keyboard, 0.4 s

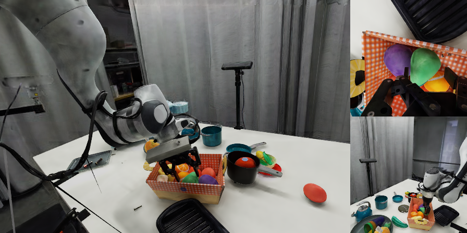R -15 390 484, 26 97 -5, -96 26 9, 70. Camera 471, -5 31 95, 99 15 0

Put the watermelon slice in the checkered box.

> a12 r56 w43 i1 e5 j4
